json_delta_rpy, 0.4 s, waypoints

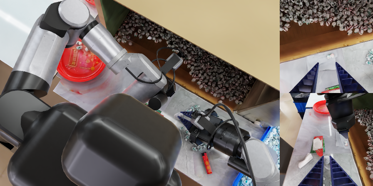R 258 -102 122, 1 83 -55, 100 -1 0, 16. L 343 13 73, 43 -9 -90, -19 -98 0, 41. Camera 87 -45 1139, 15 10 -98, 54 -84 0

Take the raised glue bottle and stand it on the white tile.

{"right": {"position": {"x": -0.5, "y": 24.0, "z": -1.0}, "rotation": {"roll": -0.3, "pitch": 0.1, "yaw": -0.2}, "grip": 0.09}, "left": {"position": {"x": -19.5, "y": 28.7, "z": 24.5}, "rotation": {"roll": -2.8, "pitch": -13.9, "yaw": -28.5}, "grip": 0.41}}
